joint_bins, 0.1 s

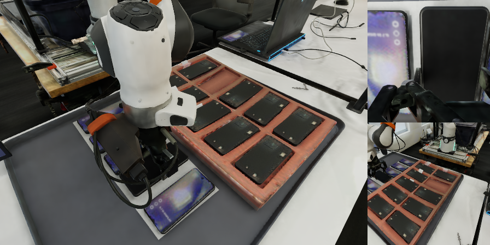R joints -35 45 10 -94 -11 139 -102, 615 -304 38, 0 -1 -100, -99 11 0, 75. Camera 858 -480 466, -47 54 -69, 74 67 2

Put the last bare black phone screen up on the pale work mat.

128 128 128 128 128 128 128 128
